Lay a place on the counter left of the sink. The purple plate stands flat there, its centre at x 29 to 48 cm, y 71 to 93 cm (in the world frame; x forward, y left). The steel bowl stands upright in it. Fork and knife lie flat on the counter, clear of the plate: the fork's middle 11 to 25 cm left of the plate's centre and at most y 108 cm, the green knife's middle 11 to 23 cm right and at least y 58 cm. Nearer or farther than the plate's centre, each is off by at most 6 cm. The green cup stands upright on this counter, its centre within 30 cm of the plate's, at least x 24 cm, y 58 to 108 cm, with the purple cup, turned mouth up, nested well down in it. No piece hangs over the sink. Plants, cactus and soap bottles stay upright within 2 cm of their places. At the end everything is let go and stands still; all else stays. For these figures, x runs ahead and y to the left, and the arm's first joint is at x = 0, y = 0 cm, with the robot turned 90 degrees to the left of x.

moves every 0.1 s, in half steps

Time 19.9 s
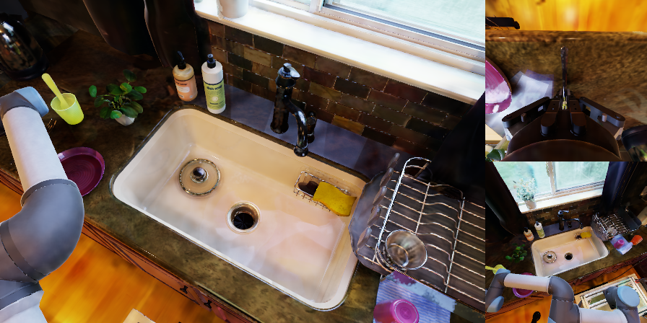C557 R330697399515595527412500548007

R501504499
hold
hold
R501498501501500501537
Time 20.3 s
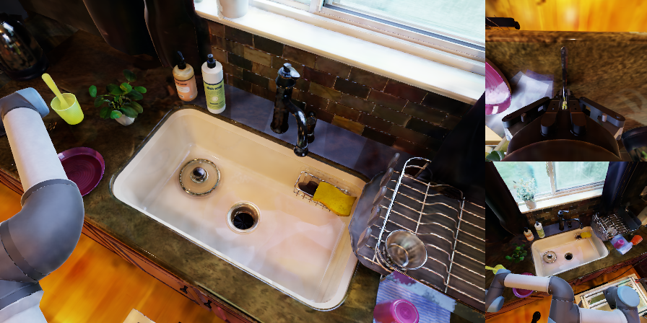C557 R330697398515595527412500548007

R501498501501500501537
R500498500500500500537
R499496501500500500526
R500486500500500500514
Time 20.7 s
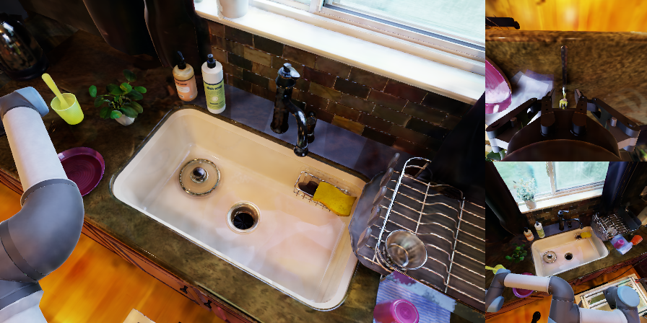C557 R330696399515595527412500548044

R500478500
R516450488500518503500
R530430479500536506500
R563426451499568513500
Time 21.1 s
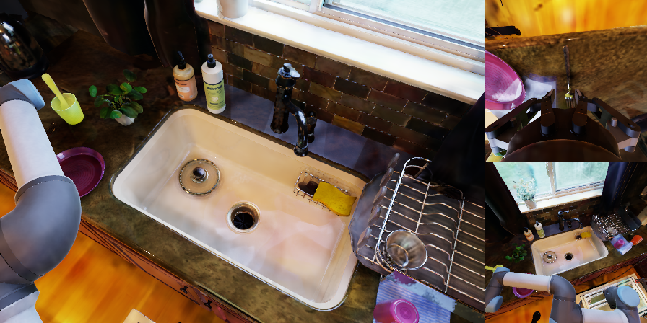C557 R333688396516596525420498560045

R581436433499586516500
R601464408498600520500
R603482404500602518500
R606496397498602520500
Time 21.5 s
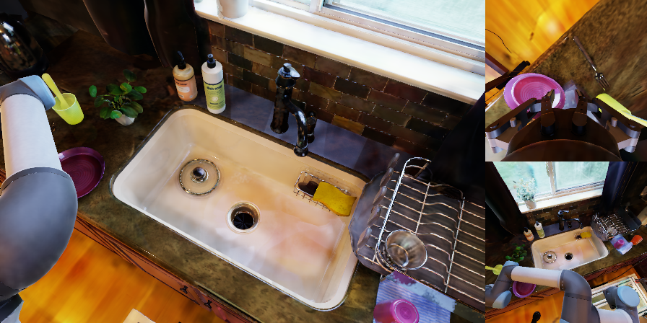C557 R351682380517598513470492595045

R605496398500602518500
R606498397500600518500
R605498398500600518500
R604498400498600520500
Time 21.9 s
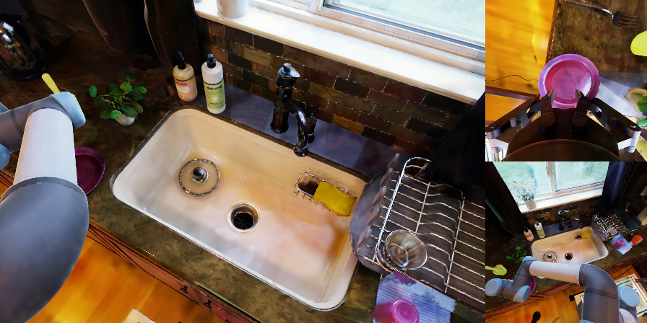C557 R370682361511599504533493594045

R601498403500598518500
R585498418499584516500
R571498430499570513500
R546498455499546510500
